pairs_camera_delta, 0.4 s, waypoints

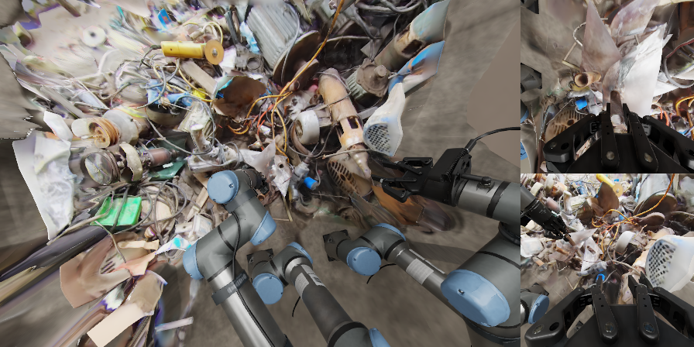R 358 -7 514, -45 -27 85, 68 -72 13, 50. L 5 15 695, 30 -5 95, -65 -74 17, 25. Camera 923, 9 -9 -99

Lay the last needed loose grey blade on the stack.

R: position x=+0 y=+0 z=+0 grip=+1 | L: position x=+0 y=+0 z=+1 rotation rx=-0.2 ry=+0.0 rz=+0.0 grip=+20
